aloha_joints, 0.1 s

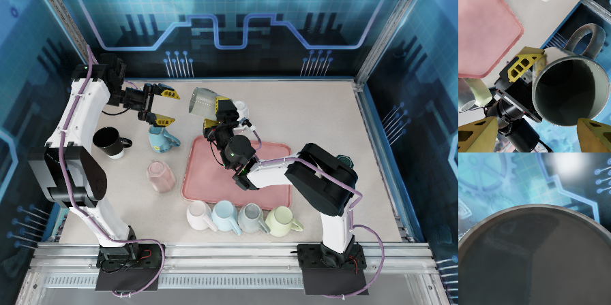R joints 52 114 57 72 32 103, 389 52 251, 92 32 22, 7 42 -91, 79. L joints 2 103 100 -75 62 -51, 362 165 277, 11 -87 -48, 65 -30 70, 60. Camera -115 0 850, 50 1 -87, 0 -100 -1
[0.027, 1.803, 1.749, -1.311, 1.077, -0.882, 0.65, 0.914, 1.988, 0.994, 1.262, 0.566, 1.792, 0.85]

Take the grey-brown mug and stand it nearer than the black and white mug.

[-0.032, 1.771, 1.678, -1.181, 1.041, -0.989, 0.65, 0.913, 1.993, 0.995, 1.254, 0.563, 1.791, 0.60]
